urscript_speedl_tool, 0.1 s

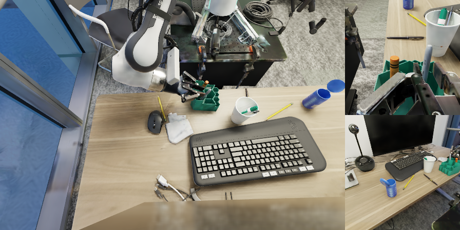R 120 538 373, 92 40 1, 1 0 -100, 26. Camera 651, 0 90 44, 100 -1 0

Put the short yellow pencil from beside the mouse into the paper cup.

speedl(in_tool([0.000, 0.000, 0.000, 0.00, 0.00, 0.00]), a=5)
rq_move(181)
